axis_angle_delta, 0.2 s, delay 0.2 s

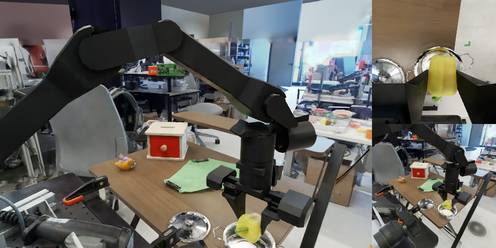R 427 -196 62, 3 -1 -100, 7 -100 1, 36. Camera 89 -367 368, 66 70 -28, 73 -69 0

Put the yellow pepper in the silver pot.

position: 0.0 -0.1 -2.4; rotation: 0.33 0.14 -0.93 0.3; gripper: 2.6
